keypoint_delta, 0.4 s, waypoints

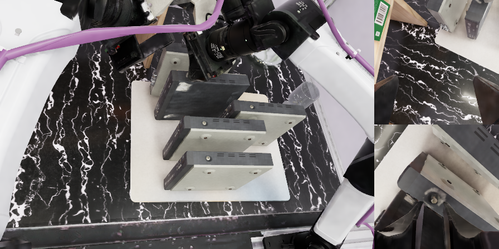R 168 484 398, -36 86 36, 70 -1 72, 23. L 21 390 375, 56 62 55, 51 26 -82, 86. Camera 697, 26 85 46, 96 -29 0

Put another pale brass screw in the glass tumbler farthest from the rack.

R497510504506503499500503492 L500500500502501496498499503
